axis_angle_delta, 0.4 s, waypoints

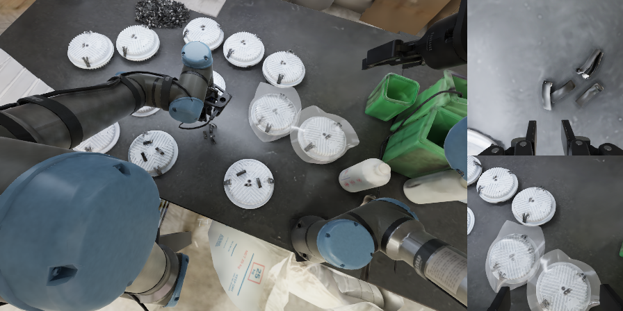R 370 -367 424, 48 0 -88, -2 -100 -1, 88. L 480 41 56, 0 0 -100, -81 59 0, 28. Camera 74 -5 760, 32 -6 -95, -8 -100 4

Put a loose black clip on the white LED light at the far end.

left position: -0.2 -0.2 -4.0; rotation: -0.02 0.94 -0.34 0.1; gripper: 2.8
